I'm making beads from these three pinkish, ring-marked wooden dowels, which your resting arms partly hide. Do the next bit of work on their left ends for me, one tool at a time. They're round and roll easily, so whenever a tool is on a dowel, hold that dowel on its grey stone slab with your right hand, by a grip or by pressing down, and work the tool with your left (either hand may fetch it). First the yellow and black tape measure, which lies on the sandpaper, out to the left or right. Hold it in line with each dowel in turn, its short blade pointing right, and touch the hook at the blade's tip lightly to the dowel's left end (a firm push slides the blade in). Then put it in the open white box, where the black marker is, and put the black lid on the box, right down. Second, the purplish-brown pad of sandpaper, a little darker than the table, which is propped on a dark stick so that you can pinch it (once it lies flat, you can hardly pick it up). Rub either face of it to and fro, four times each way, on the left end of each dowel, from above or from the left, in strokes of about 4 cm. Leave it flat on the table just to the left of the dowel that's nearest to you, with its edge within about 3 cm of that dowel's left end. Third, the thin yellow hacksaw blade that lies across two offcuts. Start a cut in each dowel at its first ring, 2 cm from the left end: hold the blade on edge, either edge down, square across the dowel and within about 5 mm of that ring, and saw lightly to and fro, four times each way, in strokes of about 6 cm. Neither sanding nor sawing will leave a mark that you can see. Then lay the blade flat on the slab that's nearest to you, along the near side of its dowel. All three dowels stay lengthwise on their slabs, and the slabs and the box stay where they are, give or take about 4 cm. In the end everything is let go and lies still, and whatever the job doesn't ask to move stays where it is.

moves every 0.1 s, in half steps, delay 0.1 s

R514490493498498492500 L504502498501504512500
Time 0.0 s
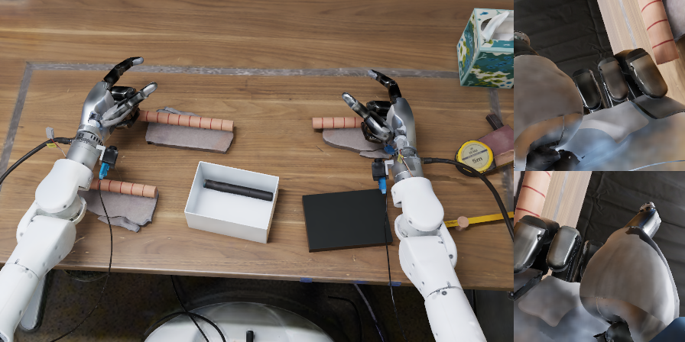C563 R549749419420494560446462425095e576717271 L448743421588483544466543584095e398717283

R527480489497494486500 L510502495499510526500
R547484481496488470500 L514498495500516540500
R557496473492482456500 L520492497502520546500
R566502470489482453500 L524492495503520548500
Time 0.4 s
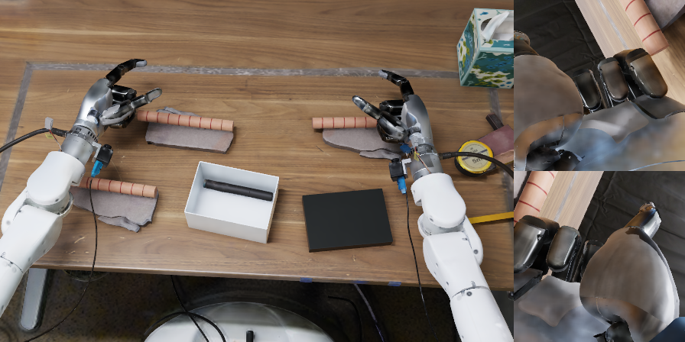C563 R558748415417514553445470422095e585711269 L450744420593508535464533587095e392712284

R565500470492482454500 L528496492503520550500
R563504471492482454500 L528494492503520550500
R566506470489482453500 L528494494501522548500
R565506470489482453500 L528494492501522548500
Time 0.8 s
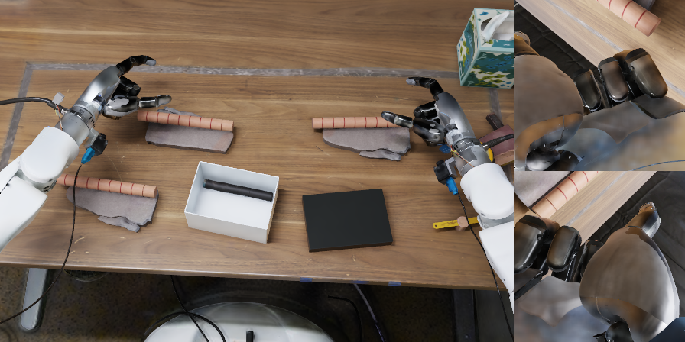C563 R572749409421546540448483416095e598700266 L454746419588543522467520592095e384704289

R565504472492482454500 L528494492501520550500
R563508471490482454500 L530494492501522550500
R565508470490482454500 L532494492501522548500
R563508473492480454500 L528494492503520548500
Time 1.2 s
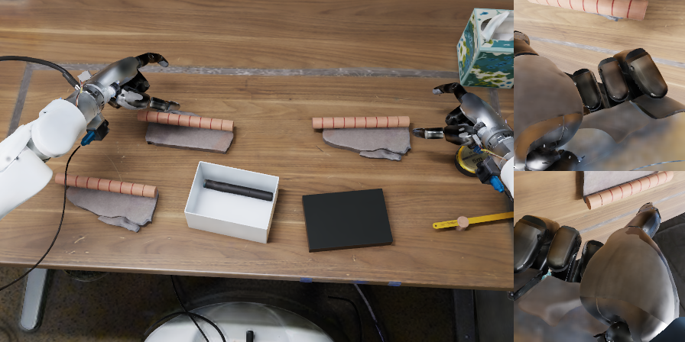C563 R586750402438574526455494411095e606688266 L458746417568572510476509597095e382696297

R563510471491480452500 L530496490501522550500
R565510470489482453500 L530498490501522550500
R561510473490482454500 L530498492501522548500
R557512473490482454500e506482498 L531500488499522548500
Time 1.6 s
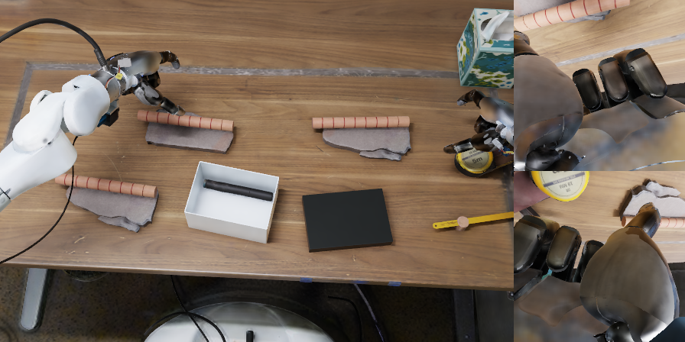C563 R600753396465593513467501406095e610679266 L461747416538592503488502599095e385689307

R557514473490482454500e504488496 L530500490501520550500
R549516477494486466500 L528500491500518542500
R545520482495490476500 L526502491500516534500
R525534487495496488500 L512504495499510526500
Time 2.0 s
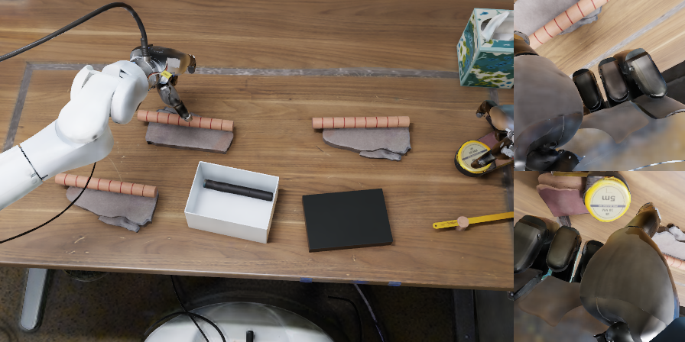C563 R611757391490599505478503402095e611677266 L466747414508600500501500600095e390685316

R510538495 L508502496499508518500
R500524498e490528499 L502502498500504508500
R500506498e494518496
R504494502
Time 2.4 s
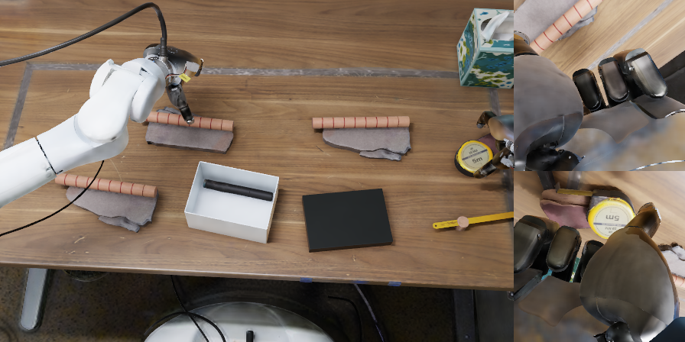C563 R612762390491599504479502402095e610680267 L467747414500600500504500600095e393683319

R504496502
hold
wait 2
R500512504500486500500
R500524508500472500500
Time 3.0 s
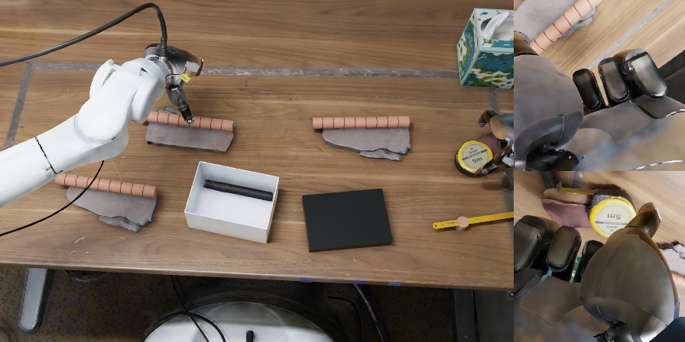C563 R611762391491600504483502401095e609681268 L467747414500600500504500600095e393683319

R504536508500480500500
R510540507500492500500
R504538502
R502532500
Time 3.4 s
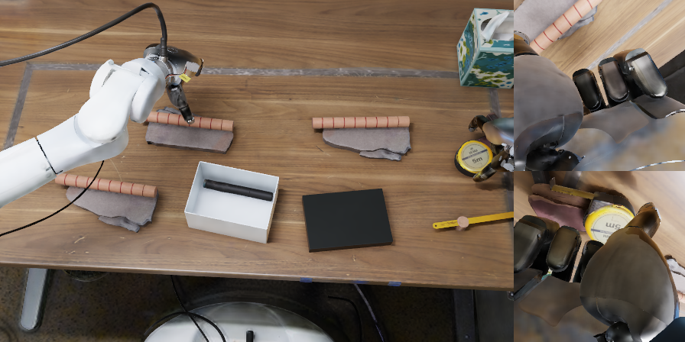C563 R612770392490600503493502400095e606685274 L467747414500600500504500600095e393683319

R504522502
R500514502
R500506502
hold
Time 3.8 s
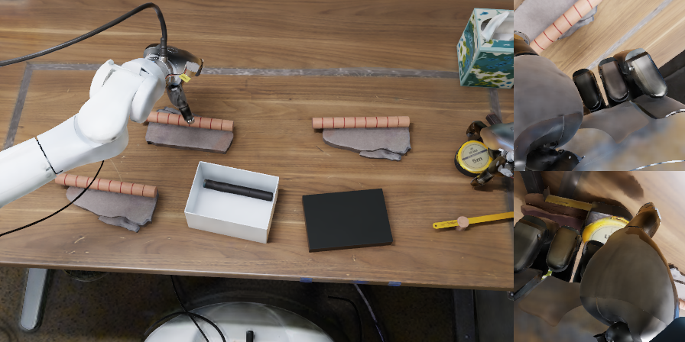C563 R612773392491600503493502400095e605686276 L467747414500600500504500600095e393683319

hold
hold
hold
R500500500502500500460
R500500500500500500460
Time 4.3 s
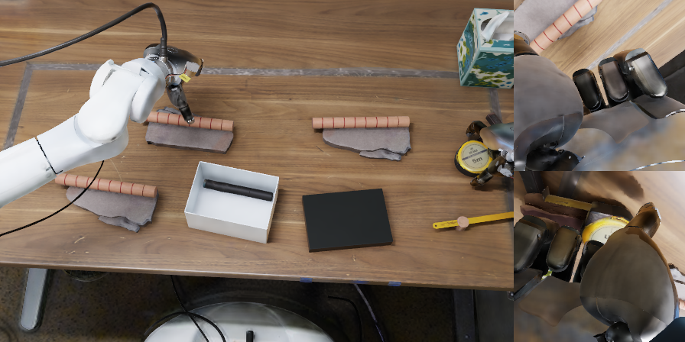C563 R612773392490599504493503400069e605686276 L467747414500600500504500600095e393683319

R502502498498500500488
R502500500500500500492
R502502500500500500492
R500502498500500500492
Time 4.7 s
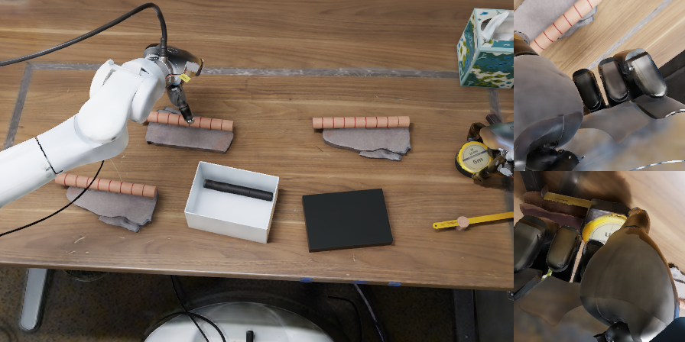C563 R612773392490599503493503400068e605686276 L467747414500600500504500600095e393683319

hold
hold
R494470500
R488440503
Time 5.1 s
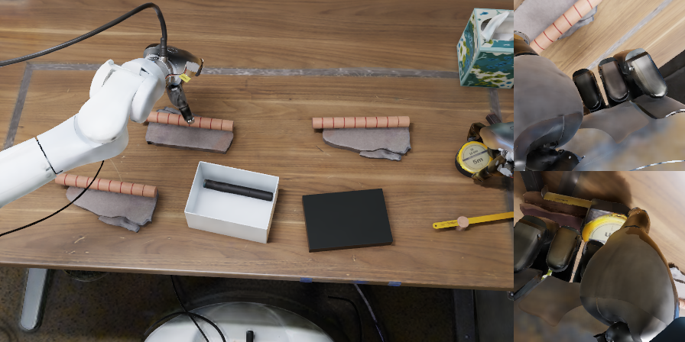C563 R612773391491600502493501400068e605686275 L467747414500600500504500600095e393683319

R437434523502504500490
R388444538502510500490
R350462536500510502490
R352468536502510502490
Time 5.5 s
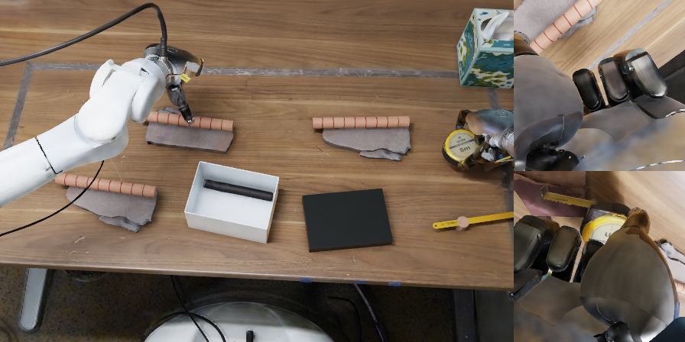C563 R596764396492600501485499401068e606686273 L467747414500600500504500600095e393683319

R356468538502510500490
R358472538500510500490
R356472540502510502490
R360472540502512502490
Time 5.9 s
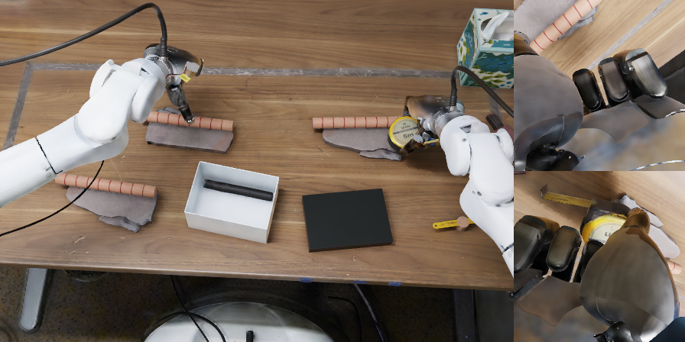C563 R569761402493600501476499403068e597695280 L467747414500600500504500600095e393683319

R362476538500512502490
R360478538500512502490
R364480539500512500490
R366484537500512500490
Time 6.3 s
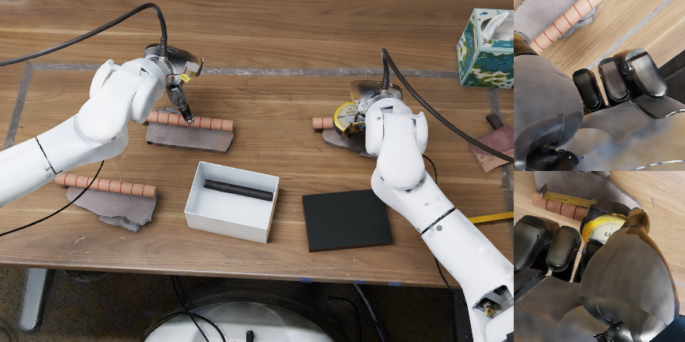C563 R541758409492600500466498406068e581702294 L467747414500600500504500600095e393683319

R370488537500514498490
R372492537498514498490
R380508537498512498490
R388520536500512498490
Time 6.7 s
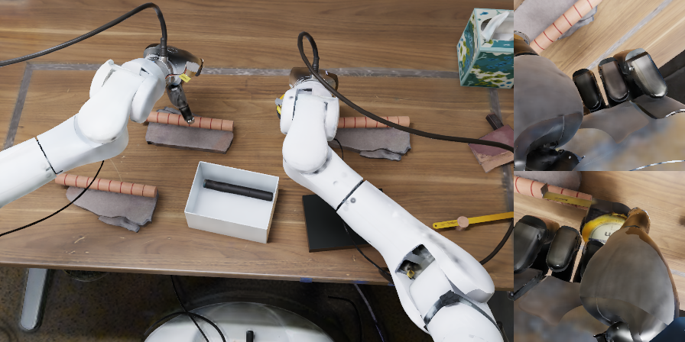C563 R513758415492600500457496410068e560703307 L467747414500600500504500600095e393683319

R443550521500508498490
R494570508
R520568503
R504548500
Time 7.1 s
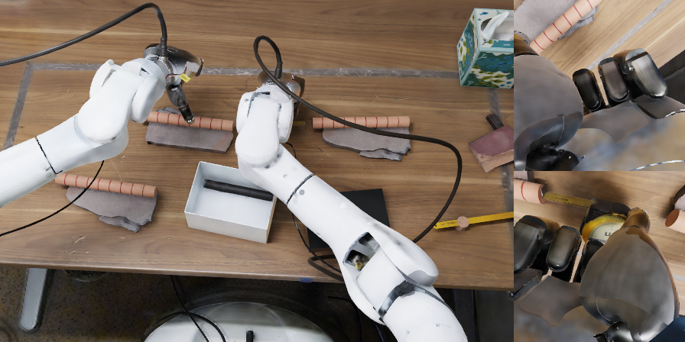C563 R506770417493600499454496411068e546703310 L467747414500600500504500600095e393683319

R498522506
R502514504
R502508500
R500508496
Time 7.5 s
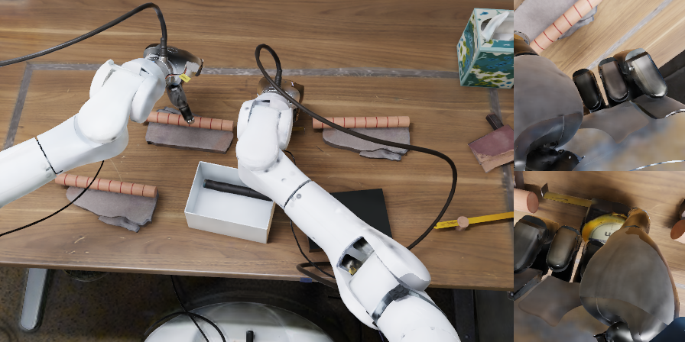C563 R506772419493600501454498411068e544704309 L467747414500600500504500600095e393683319

R500508496
R500508496
R502508496
R502508496
R500508496
R500506496
R502506494
R502506494
R500506494
R500506496
R500506496
R500506496498500500525
R500506496498500500525
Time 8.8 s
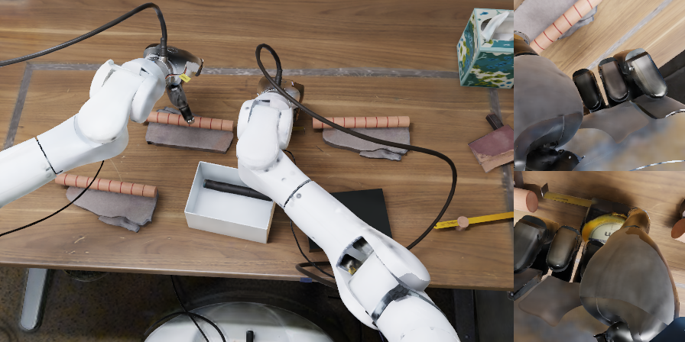C563 R506773419493600500454497411073e544704309 L467747414500600500504500600095e393683319

R500504496500500500512
R498488508
R498488508
R500492506
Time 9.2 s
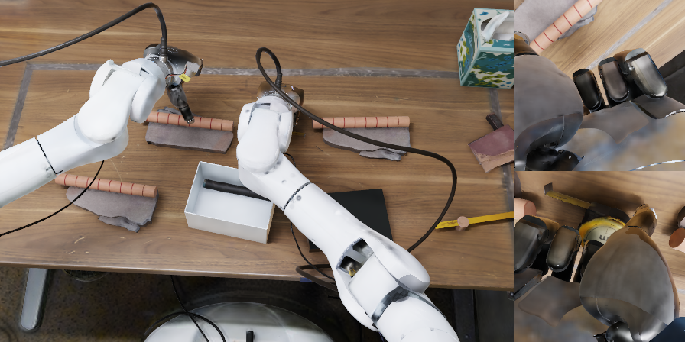C563 R506774418493600499454496411085e544704308 L467747414500600500504500600095e393683319

R500494506
R500462504
R500430502
R536424502504492502500
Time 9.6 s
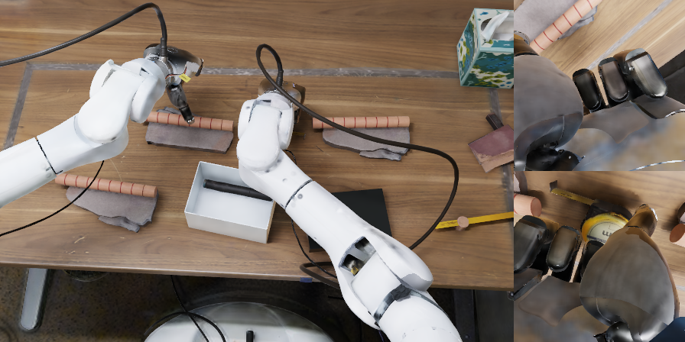C563 R507768418493600499454496411085e549703308 L467747414500600500504500600095e393683319

R574438498504484506500
R614470492502480508500 L526506505500498502500
R618486492505476510500 L552512507500496504500
R628496491507476510500 L587520507498496504500
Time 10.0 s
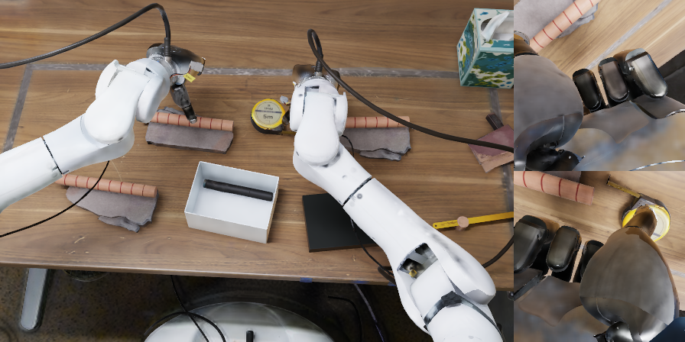C563 R527760417489599500467496406085e570702302 L472748414499600501503499600095e400684321

R632498491507476510500 L597526515498492506500
R634500493506476508500 L603530516498492508500
R640502494504478508500 L599532517498492508500
R624508493502482506500 L575534516500492506500
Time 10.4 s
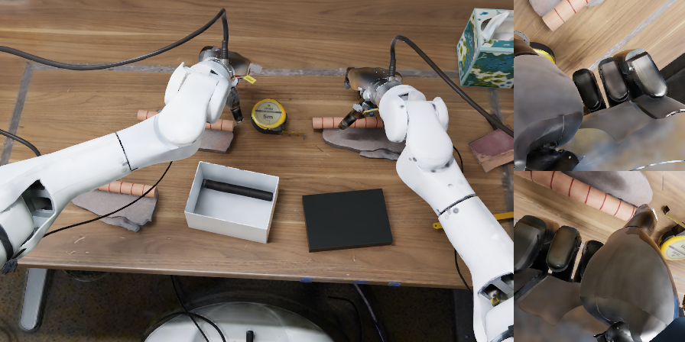C563 R553760415482598501486499401085e589698292 L495754417495600500499500600095e420686327

R608510494504484504500 L557532515500492506500
R566518494502490504500 L525534511500494504500
R544522498 L506532506
R516514499 L492524504
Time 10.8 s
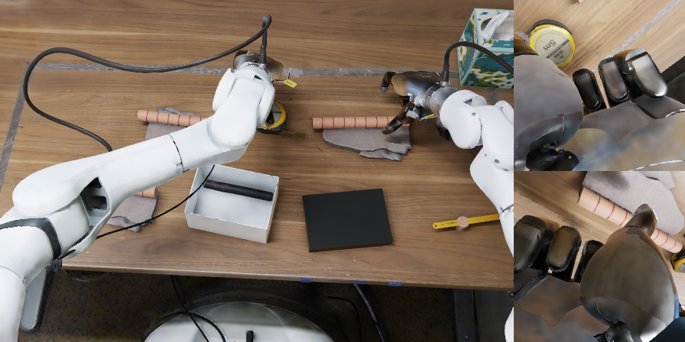C563 R569763415480598502493501400085e594693289 L502759419493600501495499600095e434687328

R504506500 L500512498
hold
hold
hold
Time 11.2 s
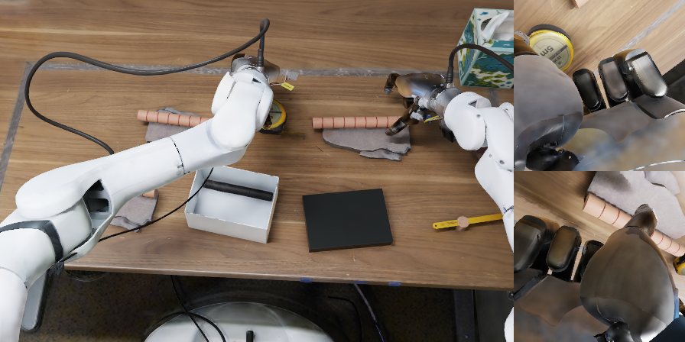C563 R569764414479598502493500400085e594693290 L502761419493600500495500600095e434688328

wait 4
R498512500500498500461 L502524500498512500500
R498524500500498500461 L504550500498524500500
R500532498500500500490 L492556498500514502500
R504532498 L490548499
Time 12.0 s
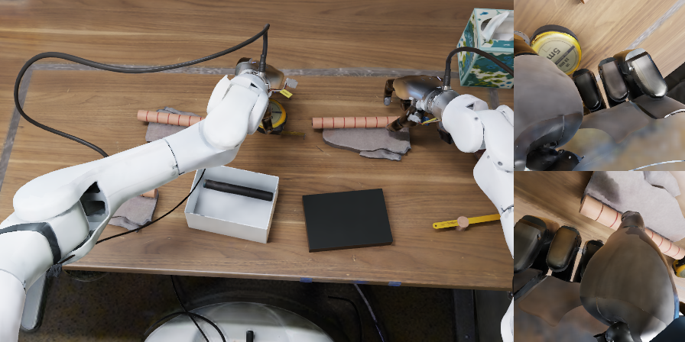C563 R569767415479598502494501400046e593694291 L503768419493600501505500600095e434689327

R502528498 L498534498
R502524496 L498524498
R502510498 L496512500
R504502500 L498506500
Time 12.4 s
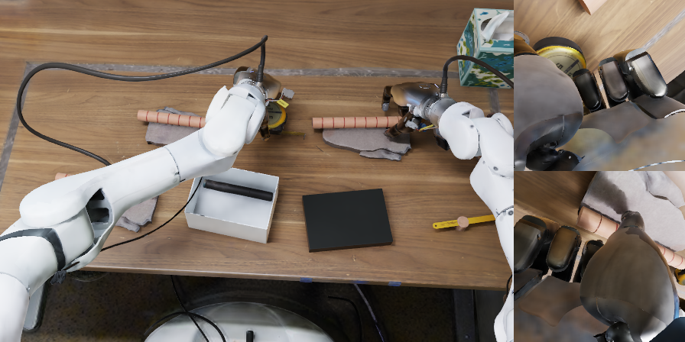C563 R569771414479598502493501400047e592695291 L503773419493600501505500600095e435691326

hold
hold
hold
hold
R500500500500500500462 L500500498500500500460
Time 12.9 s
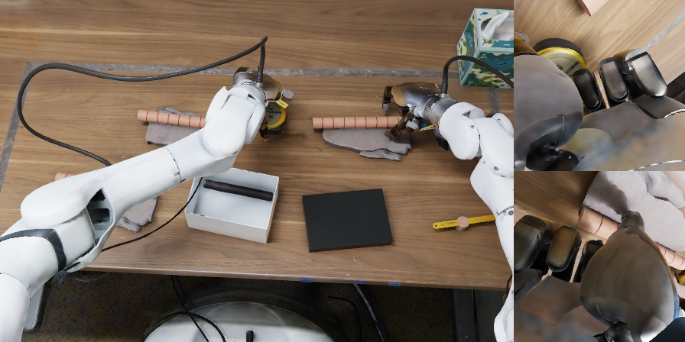C563 R569771415479598502493501400047e592695291 L503773419493600501505500600095e435691325

R498500500500500500462 L500500500500500500460
R498500500500500500489 L500500500500500500488
R498500500498500500494 L500500500500500500490
R498504500498500500494 L502492502500494496490
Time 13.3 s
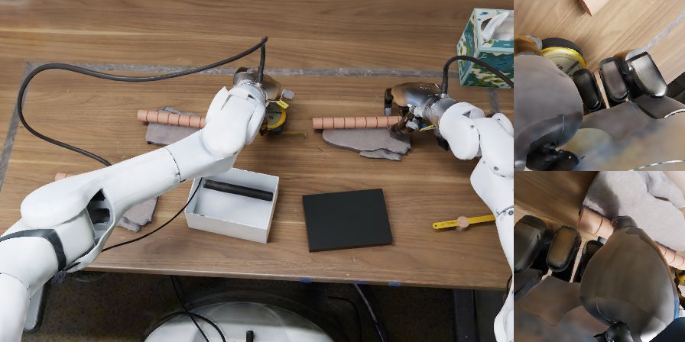C563 R569771415479598502493500400020e592695291 L503773419493600501505500600068e435691325

R500504500500500500494 L504486504500490494490
R500504498 L510480507500488492490
R500504498 L515476509499486490490
R500504498 L508480508502488492490
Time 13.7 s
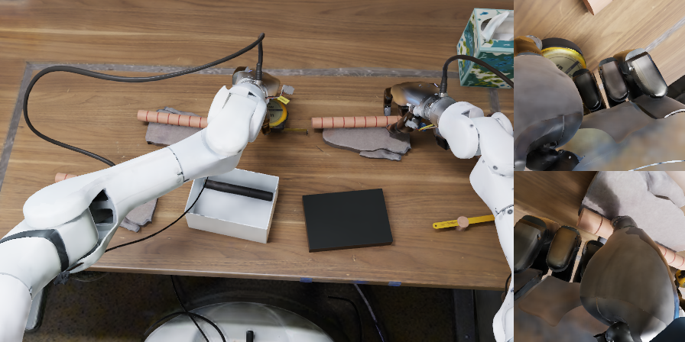C563 R569771415479598502493500400020e591695292 L504770419498600499497501600068e436691325

R500504498 L502486506502492496490
R500504498 L502492504
R500504498 L504492504
L502494504
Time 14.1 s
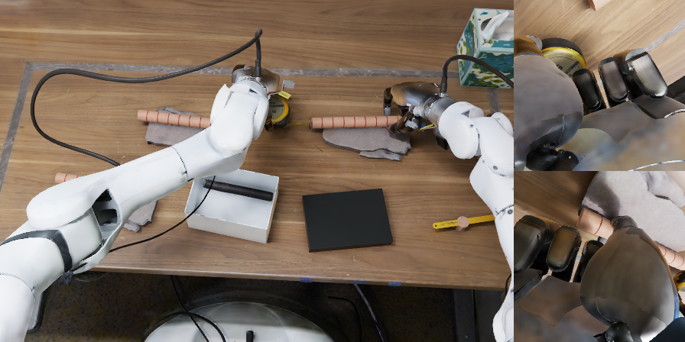C563 R569771415479598502493501400020e591695292 L504770420499600499494500600068e437691325

L502494504
L502494504
L502494504
L500496504
L500496502
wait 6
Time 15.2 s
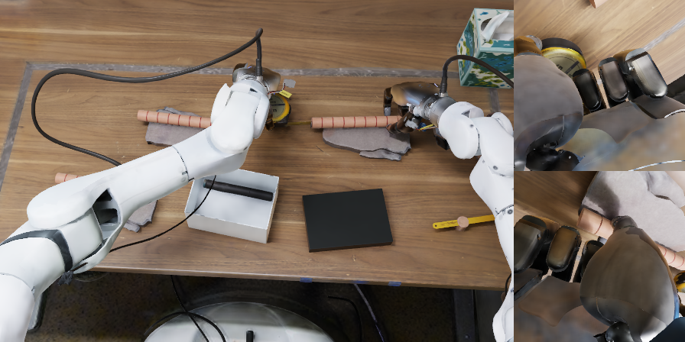C563 R569771415479598502493501400020e591695292 L505769420500600500494500600068e438691325

hold
R500502498500500500504 L500500504
L500498508
L504498506
L508500502
L506502500
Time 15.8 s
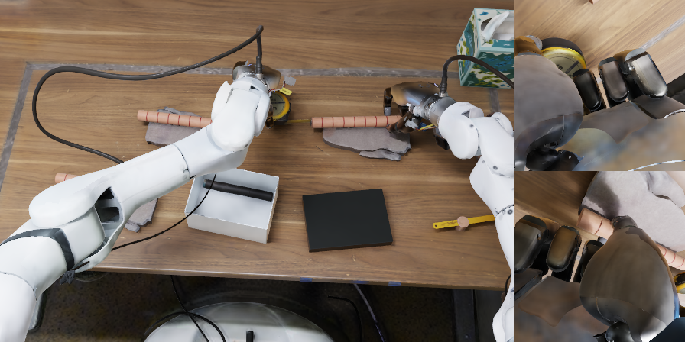C563 R569771415479598502493501400020e591695292 L505769421500600500493500600068e439691325

hold
hold
hold
L490500499
L476500499
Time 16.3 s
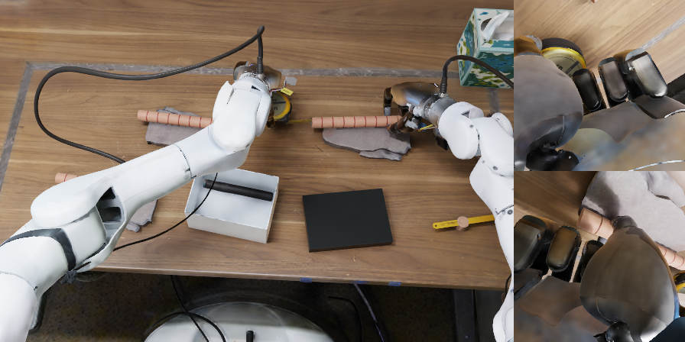C563 R569771415479598502493501400020e591695292 L505768421500600500494500600068e438691325

L480502497
L494504496
L504504494
L502504496
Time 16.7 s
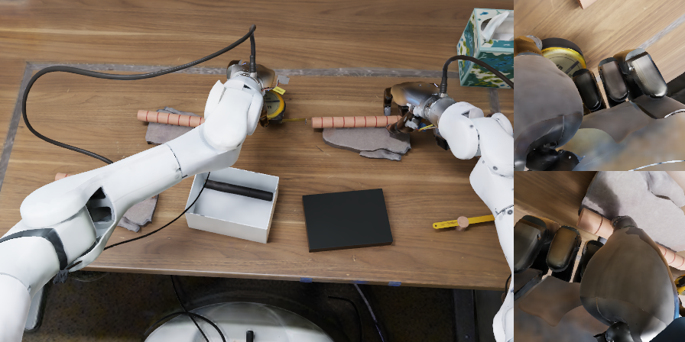C563 R569771415479598502493501400020e591695291 L502768421500600500494500600068e435691326

L502504496
L500504496
hold
hold
hold
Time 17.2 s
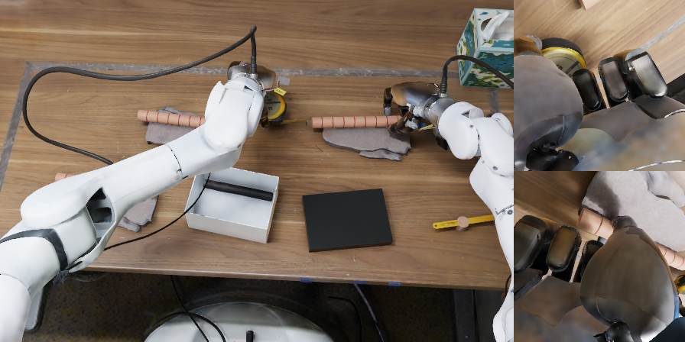C563 R569771415479598502493501400020e591695291 L502769421500600500494500600068e435691326

hold
R500502500500500500532 L496474500
R500502500500500500532 L494448500
R490472501500500500516 L456444510
R478440503 L421456514502504498490
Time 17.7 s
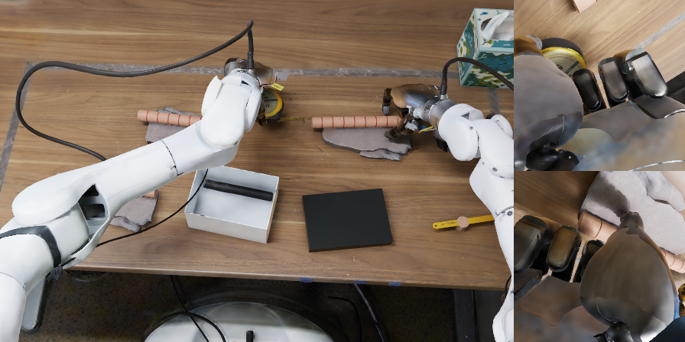C563 R569772413479598500493498400045e591696291 L499762420500600500494500600068e428690326

R431436512504502500500 L395476516500504500490
R387446518506506502500 L403480513502506500490
R356464510504504504500 L406488509500508498490
R358472508504504502500 L400492509500506498490
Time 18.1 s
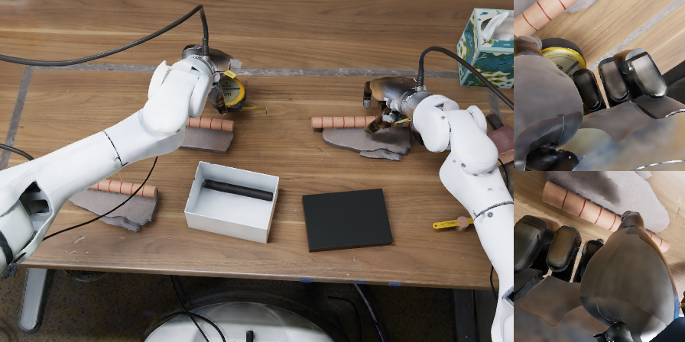C563 R550765413480598500489498401045e589699290 L476759423499600499497501600068e410687325

R364476507504504500500 L397492514502506500490
R364478507504504502500 L401494513502506498490
R364476509504506502500 L396496512500506498490
R368478511504506502500 L394498512
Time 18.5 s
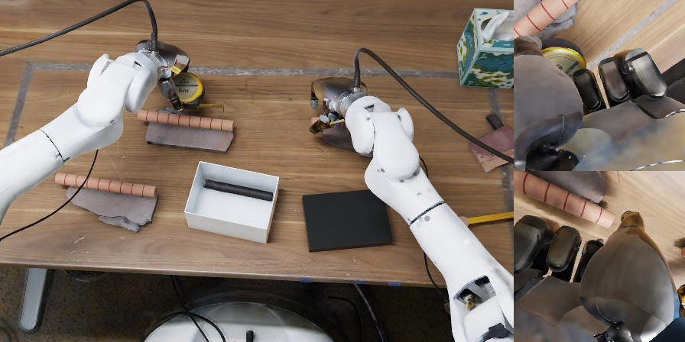C563 R523764413480598501485498401045e577705295 L455758425500600499502501600068e396684320

R366482509504504502500 L393498516500504500490
R370484509504504500500 L391500516500504500490
R372492509502506500500 L387502514500504500490
R374496511502508500500 L387502516502504500490
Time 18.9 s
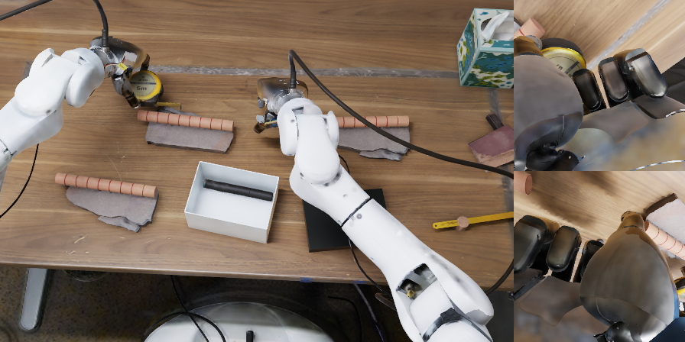C563 R495763413479598502482499402045e560708301 L433759428500600499506501600068e387681316

R396502512504506500500 L389506516502504500490
R421508512 L389510516500504500490
R463522512 L413524513
R489528513 L437538511
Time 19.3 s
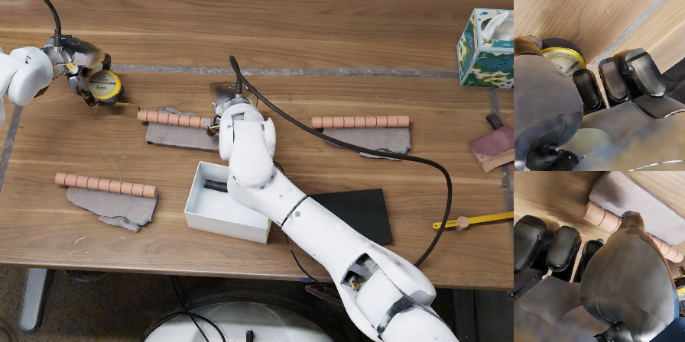C563 R477767412479598504480499402045e545708304 L412762430499600500509500600068e385679315

R507524514 L476542503
R505516510 L492536500
R503498512 L496518500
R503492510 L498508500
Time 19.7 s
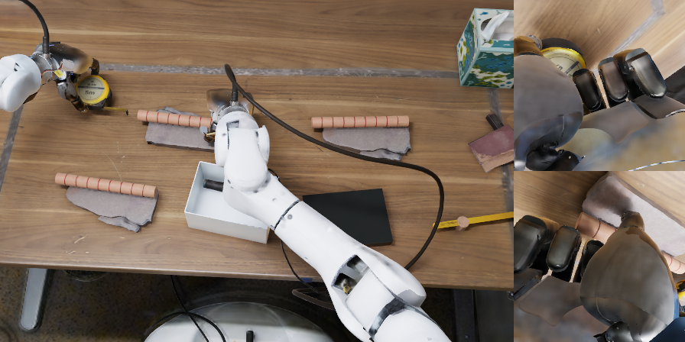C563 R477772413480598504480500402045e543708304 L410769431500600499509501600068e388680316

R503492510
R503492510
R503492510
R503492510
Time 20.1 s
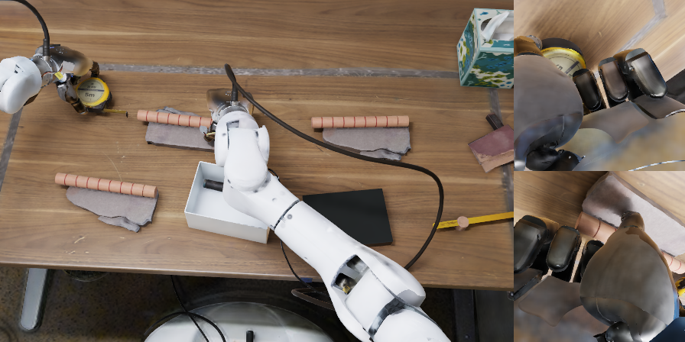C563 R477772413480598504479500402045e542708304 L409769431500600499509501600068e388680317

R503492510
R503492510
R503492510
R503492510
R503492510
R503492510
R503492510
R503488514502504500463 L506500498
R501484516502504500463 L512498497
R505484516504502500489 L514500495
R505484516504502500493 L510504493
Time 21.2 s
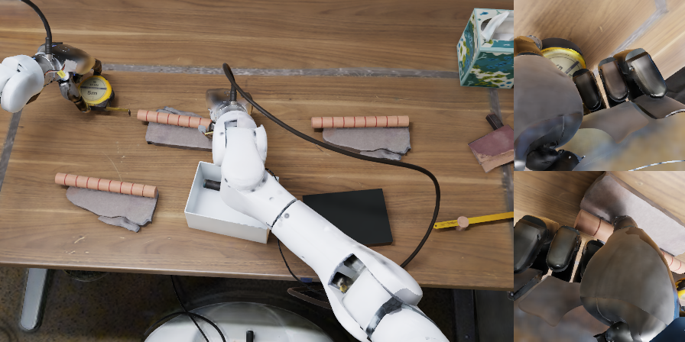C563 R477772413480598504478499402020e542708304 L412768431500600500509500600068e388680316

R503486514504502502493 L508504496
R503488514504502502493 L506502496
R503488514 L504502496
R503488514 L502502496
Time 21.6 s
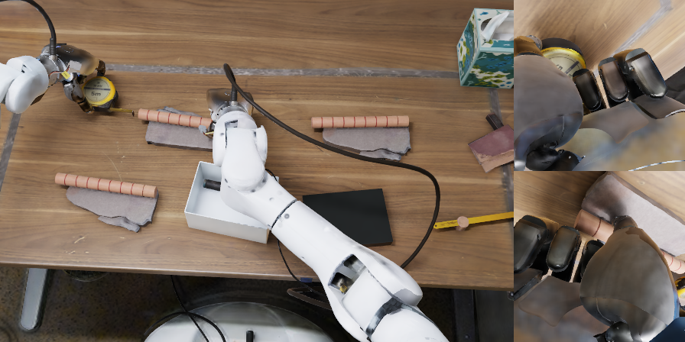C563 R477772413480598504478500402020e541708304 L413768431500600500509500600068e388680316

R503486512 L496502496
R503486512 L496502498
R503488512 L498502498
R503486512 L498504498
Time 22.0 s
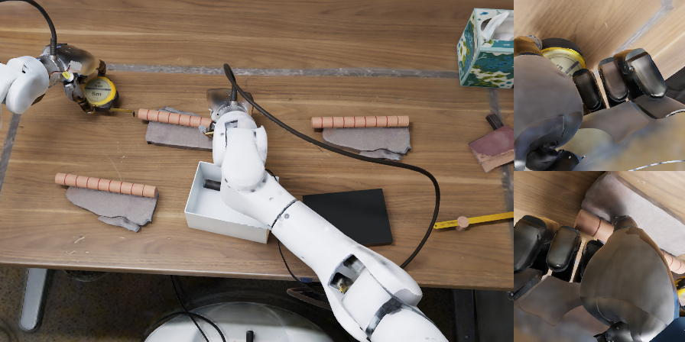C563 R477772414480598504478500403020e541708304 L413768430500600500509500600068e387680316

R503488510
R500490508
R500494506
R500496504
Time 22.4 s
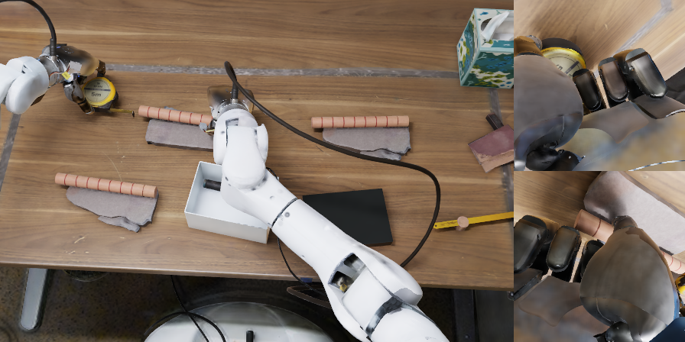C563 R477771415480598506477501403020e542708304 L413768430500600500509500600068e387681316

hold
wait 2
R498504496500494500490 L504500498
R500510492500490498490 L508502498
R502510494500494498490 L510500497
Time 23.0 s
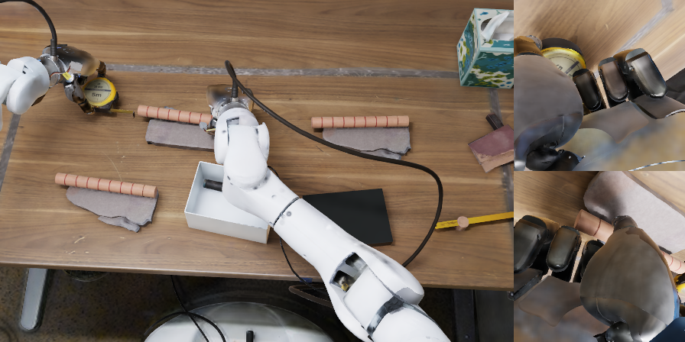C563 R478771415480598505480501402020e542708304 L414769430500600500509501600068e388681316

R498510494 L508500500
R496510494 L508498500
R498510494 L506498500
R498506496 L508498500
